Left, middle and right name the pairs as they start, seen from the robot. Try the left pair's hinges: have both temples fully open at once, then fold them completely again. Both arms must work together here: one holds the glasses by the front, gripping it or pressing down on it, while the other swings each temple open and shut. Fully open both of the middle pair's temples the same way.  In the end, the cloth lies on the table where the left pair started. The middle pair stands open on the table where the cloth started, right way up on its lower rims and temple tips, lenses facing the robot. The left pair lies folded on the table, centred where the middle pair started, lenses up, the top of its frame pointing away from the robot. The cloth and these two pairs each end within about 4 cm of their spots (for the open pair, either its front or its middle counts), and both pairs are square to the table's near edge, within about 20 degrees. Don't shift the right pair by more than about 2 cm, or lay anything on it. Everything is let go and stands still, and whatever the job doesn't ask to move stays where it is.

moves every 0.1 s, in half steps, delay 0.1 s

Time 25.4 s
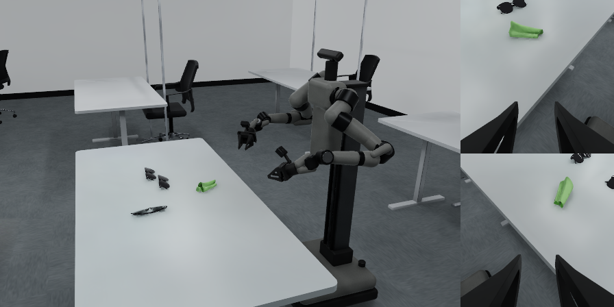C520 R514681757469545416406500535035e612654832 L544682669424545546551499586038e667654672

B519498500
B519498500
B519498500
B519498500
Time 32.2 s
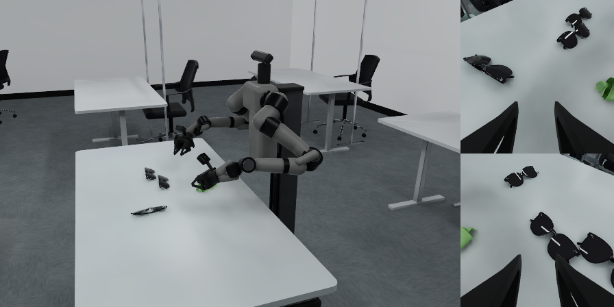C520 R431681735469545416406500535035e529654810 L461682647424545546551499586038e584654650

B519498500
B519498500
B519498500
B519498500
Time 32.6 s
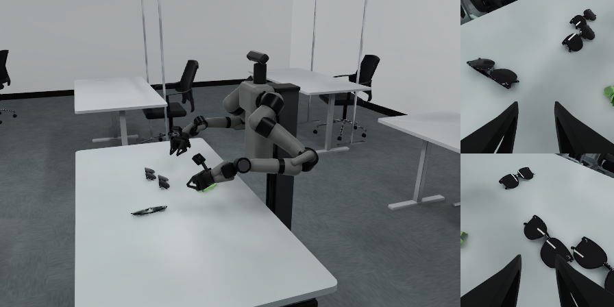C520 R426681733469545416406500535035e524654809 L456682646424545546551499586038e579654649

B519498500
B519498500
B519498500
B519498500
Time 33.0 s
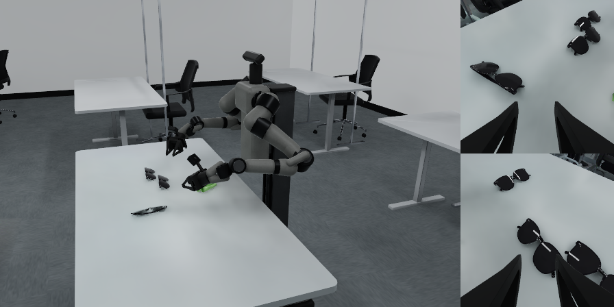C520 R421681732469545416406500535035e519654808 L451682645424545546551499586038e574654647

B519498500
B519498500
B519498500
B519498500
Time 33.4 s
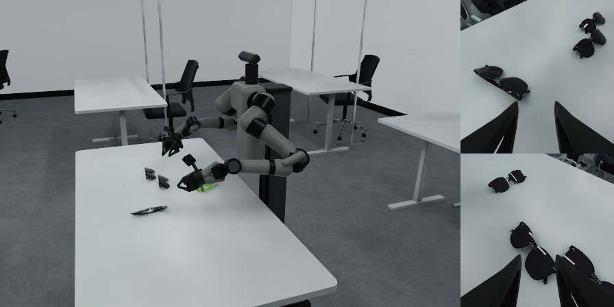C520 R416681731469545416406500535035e514654806 L446682643424545546551499586038e569654646

B519498500
B519498500
B519497500
B519497500
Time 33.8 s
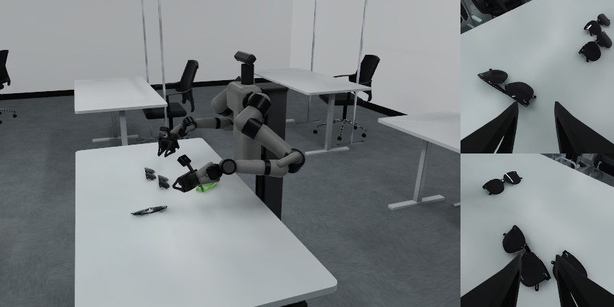C520 R411681730469545416406500535035e509654805 L441682642424545546551499586038e564654645

B514498500
B510499500
B505499500
hold
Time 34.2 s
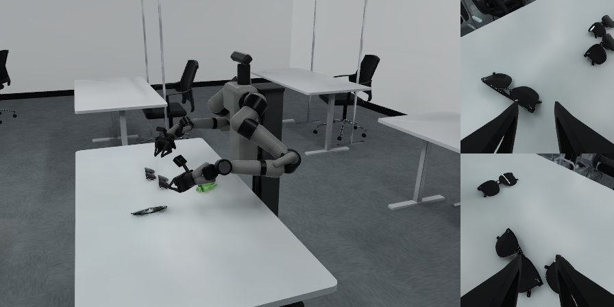C520 R407681729469545416406500535035e505654804 L437682641424545546551499586038e560654644

hold
hold
R484494499507500498500 L495498502491512495500
R465488498514498496500 L490498505480524491500
R449476495518496498500 L484498503475530487500
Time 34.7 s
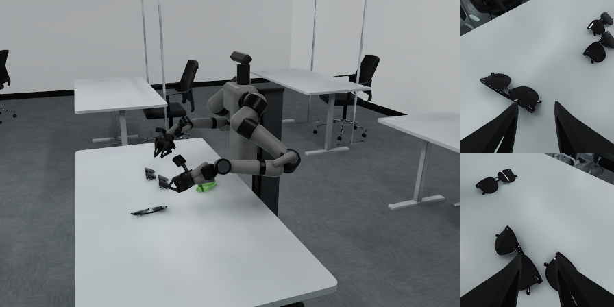C520 R406682729470548418406501535035e503653805 L436681642427548548555502583038e559653641

R446474498518496498500 L486502504475530485500
R449480501518496498500 L487504500475530485500
R449478501518496498500e416452516 L487500500475530487500
R449478501518496496500e414446515 L485500499477530488500e447428431
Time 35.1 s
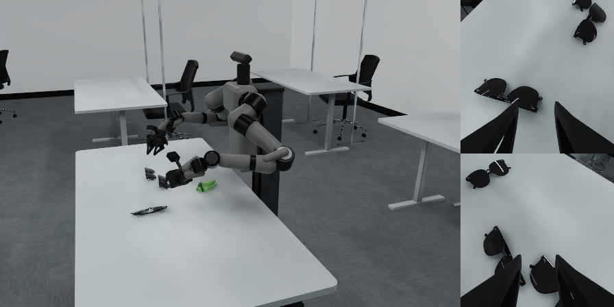C520 R397678728474558423405500532035e488648807 L433681644442563552572509569038e551644628

R446476503518496496500 L485498499477530488500e444422436
R444474502518496498500 L485494495475530487500
R447474501518496498500 L483490494474530489500
R453474503518494498500 L481490494474530491500
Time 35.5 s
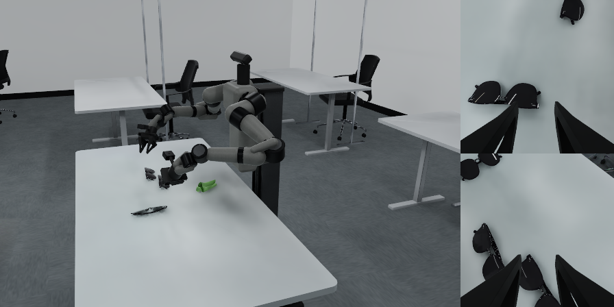C520 R389676728479568430404501530035e473638808 L431682645460576552586510551038e540632617

R459474503518494498500 L479488495474532491500
R466476505517492500500 L477486499475532492500
R473478505516490501500 L474486502479530493500
R478482507515490501500 L478490503479530493500
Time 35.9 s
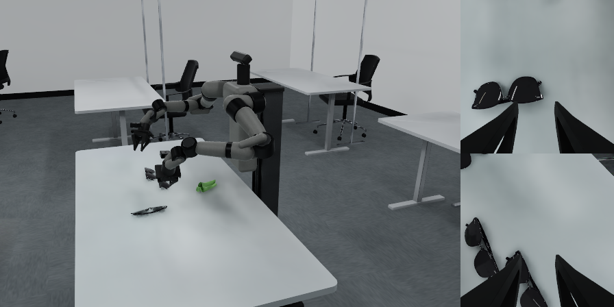C520 R382673728484577438403499525035e463630807 L429682645478587544595509529038e529626614

R485484507515488499500 L480494504480532491500e449490501
R487484508515488499500 L482494504482534492500
R487482508515488499500 L480492502481534494500
R487482508515488499500 L482496502480534495515
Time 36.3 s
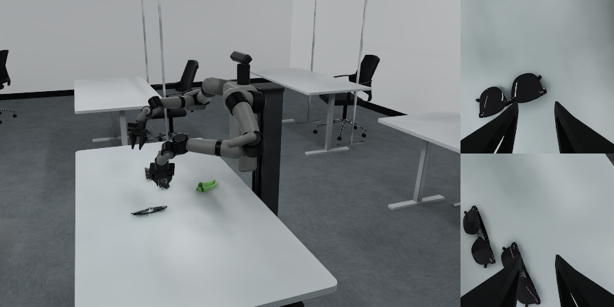C520 R380671729489583445401498516035e457624805 L426682645493594534600505507038e520625615

R489484509515488499500 L487502508483536494515
R487482506515488501500 L488504504483536494509e454472503
R490482503513488500500 L487504502483536494500e453464503
R491482501513486500500 L484498499482536496500
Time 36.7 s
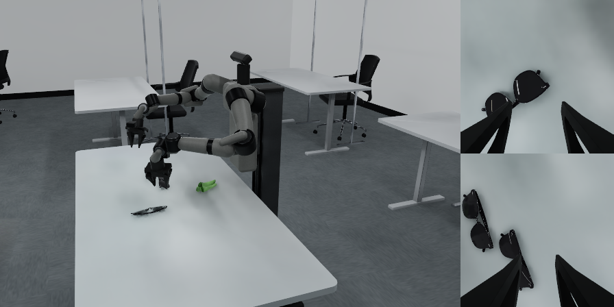C520 R379670731494589454400498509035e454618804 L425684646505597522598499482052e512623616

R492484499513486500500 L482496498484536499500
R491484501513486500500 L489506502484538497500e459474509
R492484499513486500500 L494514506486540493500e456468510
R493484502513486500500 L487506500486538497500
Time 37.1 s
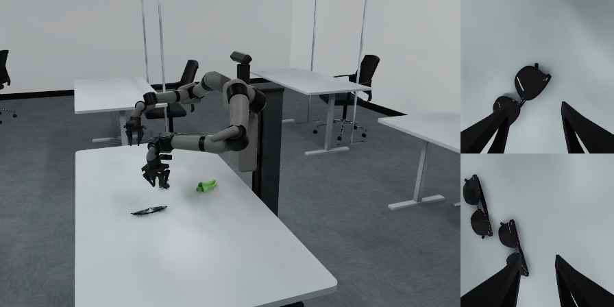C520 R378668732498593463400498500035e451614802 L423686646513599509590492458052e505620617

R494484500513486500500 L480496497487538500500
R494484500513486498500 L491506501487538495500
R492484499513486498500 L493512502487538495500e461470516
R495486496506492500500 L494512504487540495500e458460517
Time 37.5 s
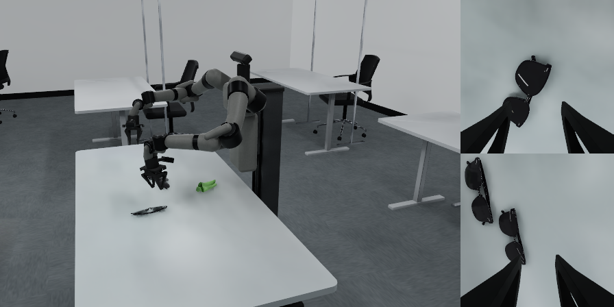C520 R377667734502596472400499491035e449611799 L421687646515599497576486437052e498618620

R498490495 L485502499485540499500
R499496496 L479496499485538499500
Re497484497 L488506504486538497500
R499496496e497482497 L493512502485538495500e462472525
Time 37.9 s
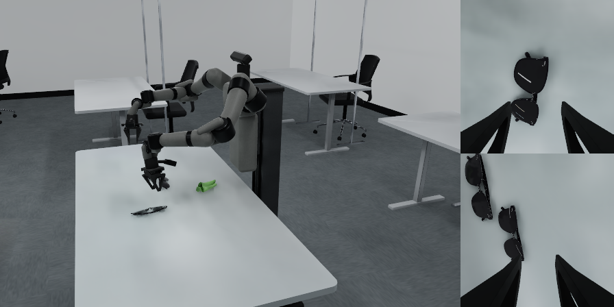C520 R377666733503596474401500489035e448610799 L419689646513598484557479421052e491613623

R496494499 L495514502485540495500e459464526
R495496502 L487498500492524499500
R497498503 L486488504499508502500
L496496499
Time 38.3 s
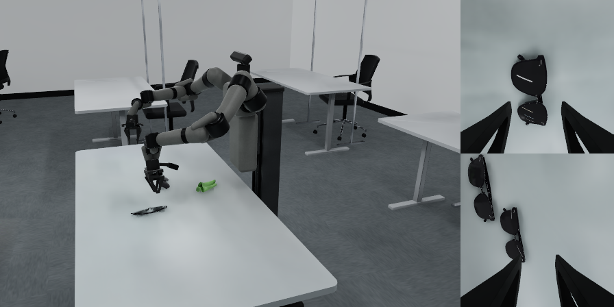C520 R377666733503596473401500488035e447609798 L419691647512596474540471413052e486610626

hold
hold
hold
hold
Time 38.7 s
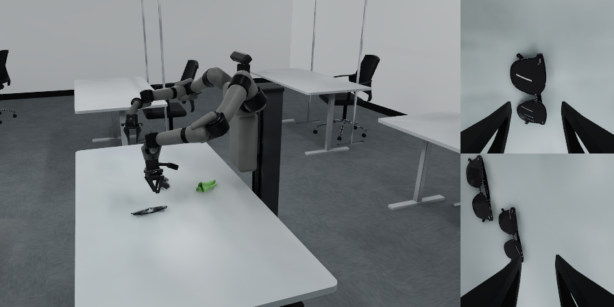C520 R377665733503596473401499488035e447608798 L419691646512596474540471413052e486610627

hold
hold
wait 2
L486512493500498500500
L473524486500494500500
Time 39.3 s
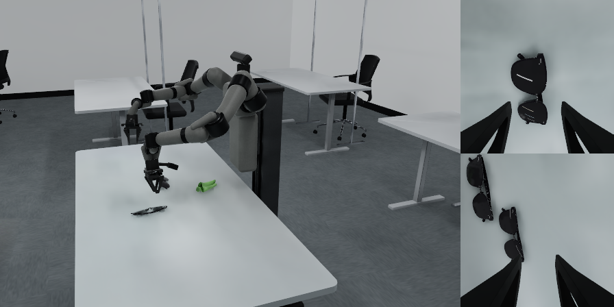C520 R377665733503596473401500488035e447608798 L418692646512596474539471413052e485610627

L467532485498492499500
L474540491501496498500e465508534
L481542494e470506532
L487538487498498499500
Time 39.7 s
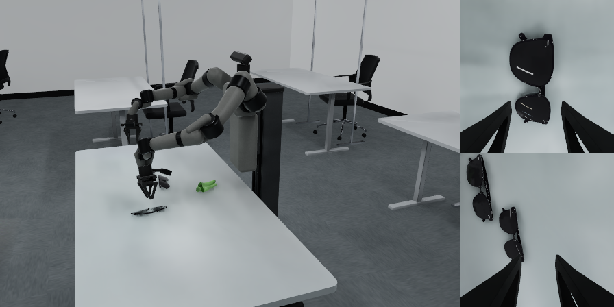C520 R377665733503596473401500488035e447608798 L412698642513596475544472415052e480613632

L493522496
L501522498
L507526498
L508520496
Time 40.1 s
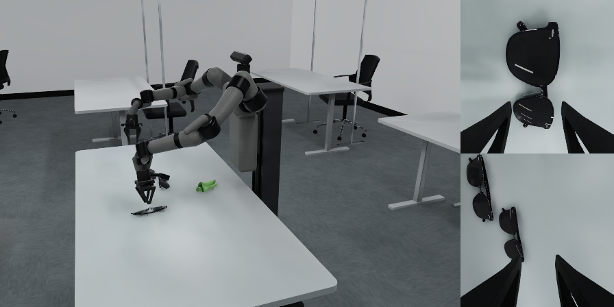C520 R377665733503596473401500488035e447608798 L410702641513596474544471415052e477614635

L507516498
L503516497
L503514497
L507516498
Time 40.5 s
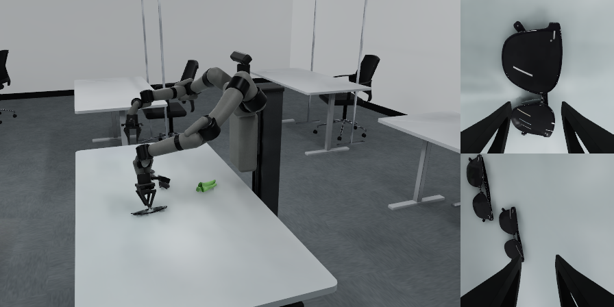C520 R377665733503596473401500488035e447608798 L411705640513596474544471415052e477616636

L504514499
L505514498500500500495
L505516498500500500495
L505514498500500500492
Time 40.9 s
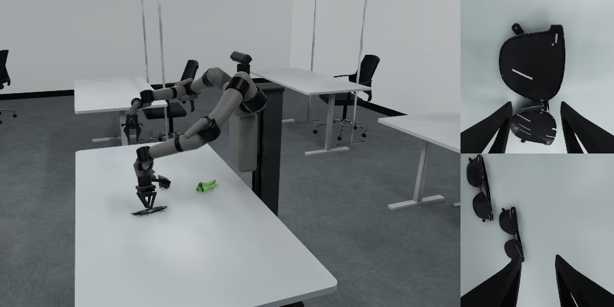C520 R377665733503596473401500488035e447608798 L411708639513596474544471415049e477617636

L505510498501500498492
L503506499501500498494
hold
L501502503500500500492
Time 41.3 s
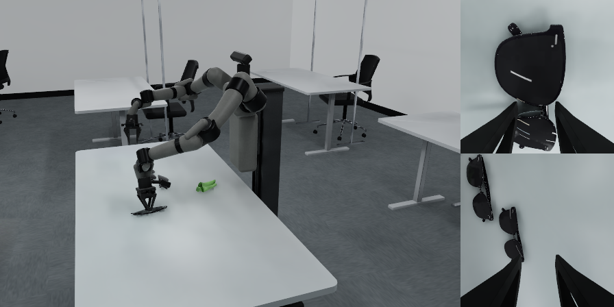C520 R377665733503596473401500488035e447608798 L411709639513596474544471415039e477618637

L504502501500500500495
L504502501500500500492
L503502499500500500492
L500500500500500500492
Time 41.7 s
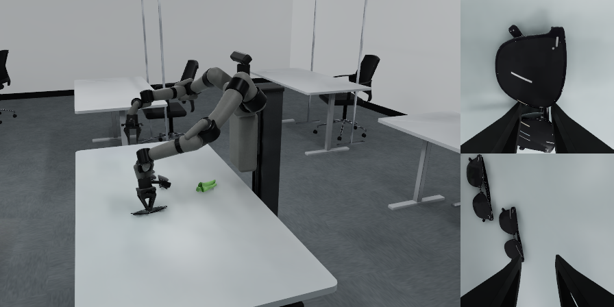C520 R377665733503596473401500488035e447608798 L411709639513596474544471415030e477618637

L500500500500500500492
L503500499498500499495
L503500499498500499495
L500498500500500500506
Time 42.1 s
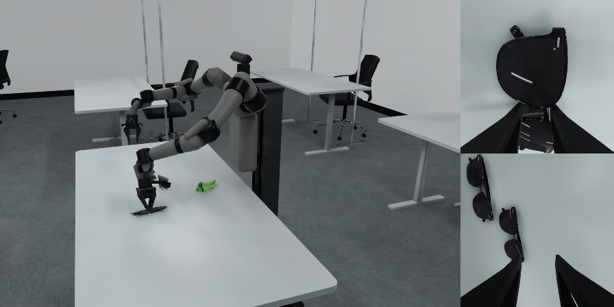C520 R377665733503596473401500488035e447608798 L411709639513596474544471415028e477618636

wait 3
L504470506498504499500
L509440510497510501500
L511422506496510501500
L508418503490518503500
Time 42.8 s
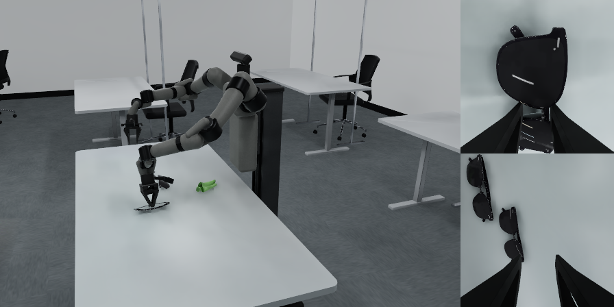C520 R377665733503596473401500488035e447608798 L414704643513596474539471413028e479615634

L513426513486530504500
L520440528487538500500
L520444528487538500500
L519444524487538500500e503440497
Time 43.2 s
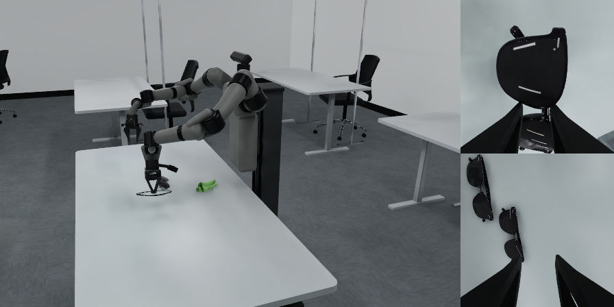C520 R377665733503596473401500488035e447608798 L417692648505594466521465408028e482606630

L517440525487538502500e501434503
Re499488497 L509442524486538504500
Re499486497 L504450527484538503500
R498496499 L500462519479536506500
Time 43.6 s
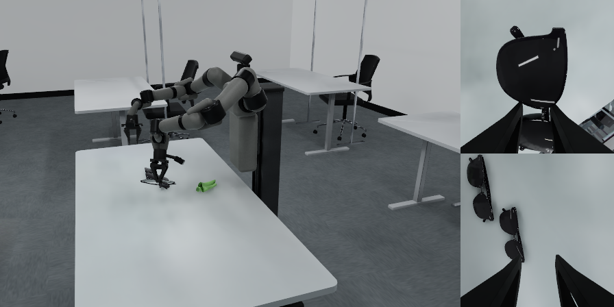C520 R377666733503596473401500488035e447608798 L421682655494591458496458409028e483597630

R496496499 L496470518477534507500
L488474523478534507500e483464524
L486478523476534509500e480462529
L480476523475534511500
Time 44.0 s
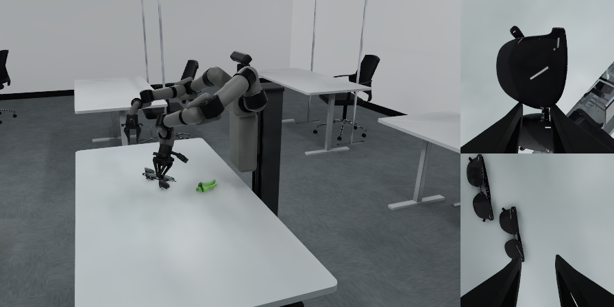C520 R377666733503596473401500488035e447607798 L421679658480583447478444420028e481593632

L477478524476532513500
L480484521475532512500
L483488519473532510500e480476533
L478488520473532510500e479472537
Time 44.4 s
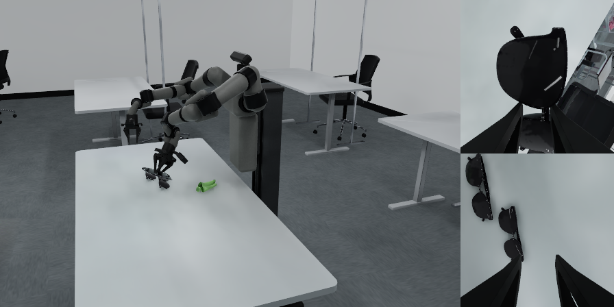C520 R376665733503596474401499488035e447607798 L418677662462571441467430437028e478591637

L471482522476532513500
L468484519476530515500
L476490515472530514500
L481492519473530512500e480482540
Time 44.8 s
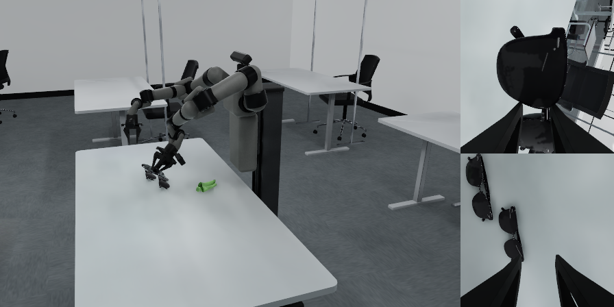C520 R377665733503596473401500488035e447607798 L414675665444557440462418458028e474589642

L478490520473530512500e481476544
L470484519474530514500
L466482520475530517500
R510486476497498497500 L476486515476526513500
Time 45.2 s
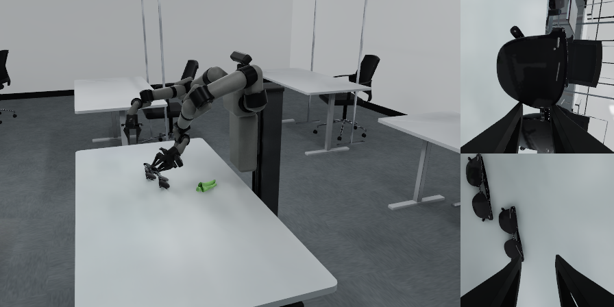C520 R377665733503596473401500488035e447607798 L411675670428542445462409481028e471588649

R521474450493496496500 L482492509480522510500e488486534
R527466433491496495500 L480490508482520511500e488484536
R534464427491494495500 L477486511482520511500
R535464429492494493500e486490478 L476486515482520511500
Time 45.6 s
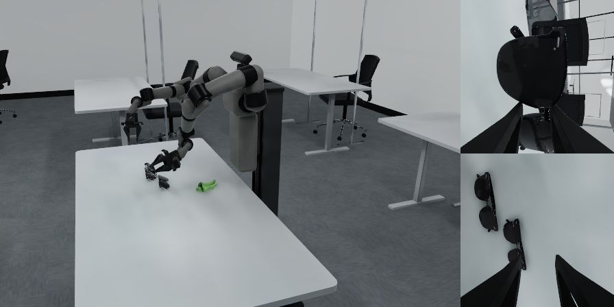C520 R379661725504595470401500487035e445606796 L409676672418530452466406500028e469587654

R534466431492494493500e486490478 L478486514482520511500
R530462432491496495500 L482490509480520510500
R528462431491496497500 L480490508480520510500
R532466431489496494500 L482490511482520511500
